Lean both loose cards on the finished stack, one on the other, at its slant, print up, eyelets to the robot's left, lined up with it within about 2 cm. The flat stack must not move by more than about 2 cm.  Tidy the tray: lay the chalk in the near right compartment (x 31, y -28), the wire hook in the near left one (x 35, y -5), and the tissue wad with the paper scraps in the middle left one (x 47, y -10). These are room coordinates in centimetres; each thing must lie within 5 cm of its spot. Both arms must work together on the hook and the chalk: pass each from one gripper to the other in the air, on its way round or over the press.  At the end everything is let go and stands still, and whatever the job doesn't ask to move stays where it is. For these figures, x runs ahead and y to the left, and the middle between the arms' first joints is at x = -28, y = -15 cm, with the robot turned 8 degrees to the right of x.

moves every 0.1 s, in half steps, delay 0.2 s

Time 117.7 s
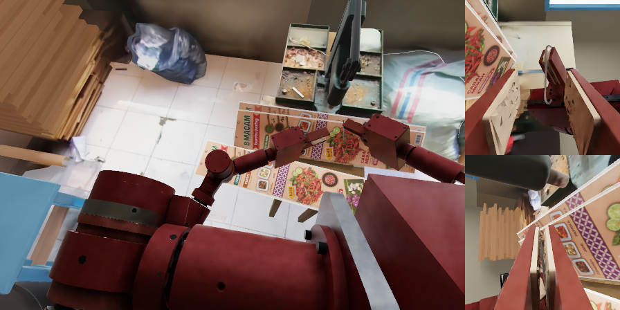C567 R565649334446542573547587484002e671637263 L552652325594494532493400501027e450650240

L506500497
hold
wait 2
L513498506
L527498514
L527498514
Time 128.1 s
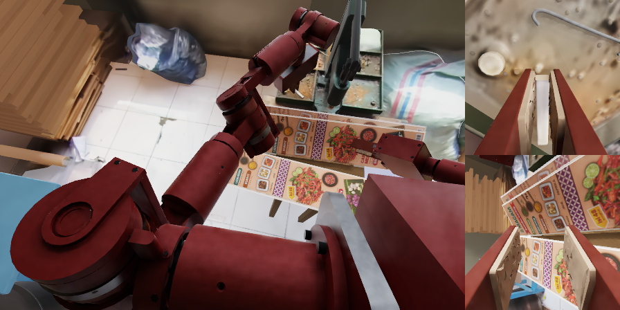C567 R566646316443558558564576488027e677618282 L540681388512599508580486559007e493603322

L498470500e478488514
L500466500e478484516
L498468500
L498482502
L498496500
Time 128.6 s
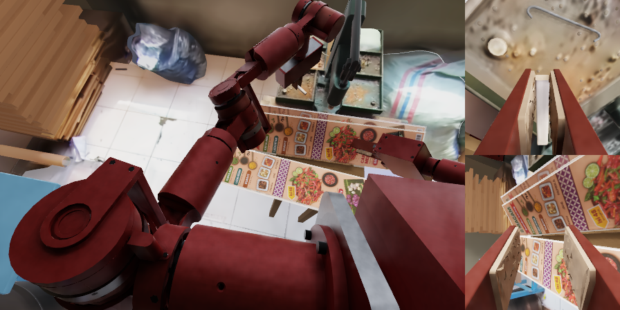C567 R566646316443558558564576488027e677618282 L541673387512599508580486558007e490601324

hold
hold
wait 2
L501478480501506496493
L499458458502512489493
L496460424507524479493
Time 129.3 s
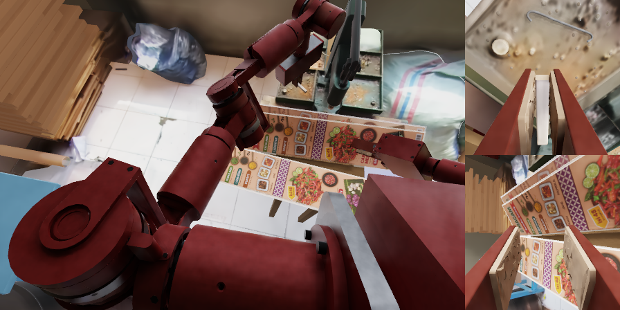C567 R566646316443558558564576488027e677618282 L541670386514599508581484557007e484604323

L493468396507532470493
L491474386505534469493
L496472387507534468493
L513470393507536468493
L528468400507538466493
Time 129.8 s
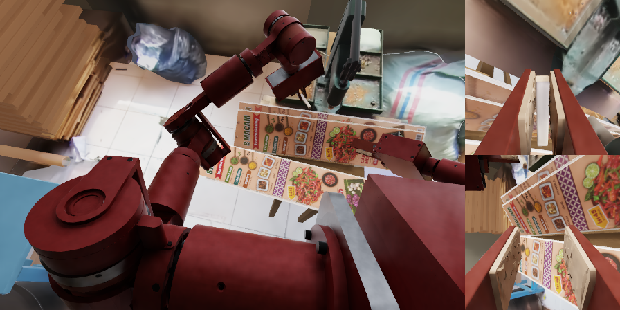C567 R566646316443558558564576488027e677618282 L541660360541591507586459531007e460619316

L547464405508538464493
L564462408508540462493
L565470424507536466493
L564478435505532471493e526530471
L553496455503520481493e531524477
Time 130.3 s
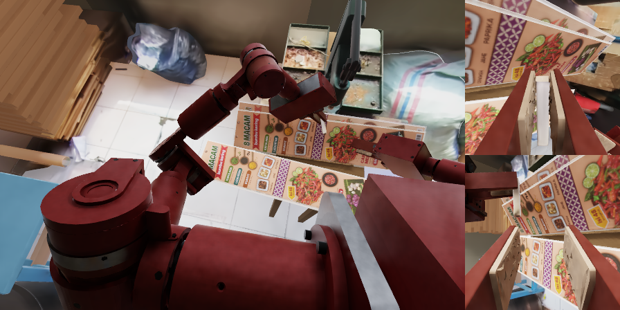C567 R566646316443558558564576488027e677618282 L553651336568573493573432497007e452630306

L546512470500510490493
L524510486501506496493
L506502497
hold
hold
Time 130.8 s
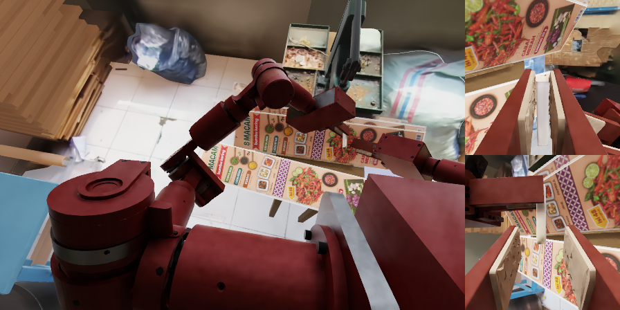C567 R566646316443558558564576488027e677619282 L563651328574566486565425487007e457634302

hold
R489512510
R479522522
R477522522
R481520517
R487512510500500500473e494490511
R494504503500500500473e498486512
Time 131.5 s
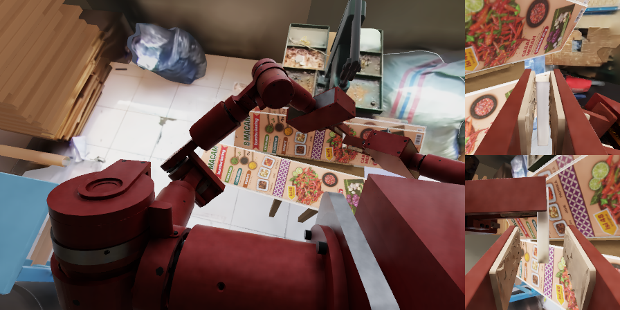C567 R562650320443558559564576488027e675619282 L563651328574566486565425487007e457634302

R498500502500498500492
R500500500500500500493
R500498500500500500493
hold
L500500500500500500514
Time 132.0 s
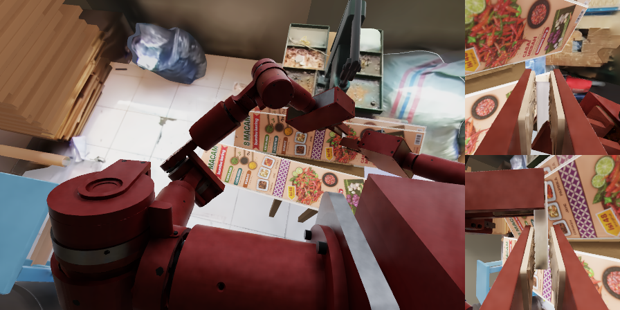C567 R561651320443558558564576488008e674618284 L563651329574566486565425487007e456634302

L500500500500500500510
hold
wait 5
L478492504500498498500
L455482507501494496500
R522496509499498496493 L431494509503488491500
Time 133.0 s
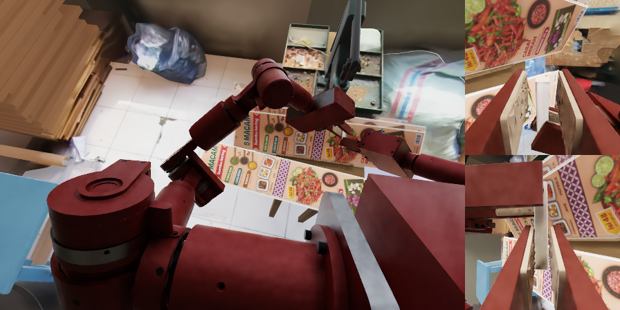C567 R561651320443558558564576488008e675616284 L562649329575565486564424488017e453635299

R543492515500498490493 L413508510504484489500
R564506554501496482493 L394520511506478485500
R577522589500492474493e553410536 L386526511507476483500
R578526603499490468493e535402539 L382530509507476483505
R574530607498488464493 L380528510505474481505e431506365
